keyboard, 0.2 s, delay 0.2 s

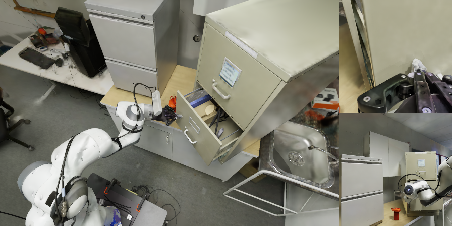R 56 833 534, 92 39 11, 12 -1 -99, 0. Camera 1113, 0 83 56, 100 0 0

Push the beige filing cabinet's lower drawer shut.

> d20 w12
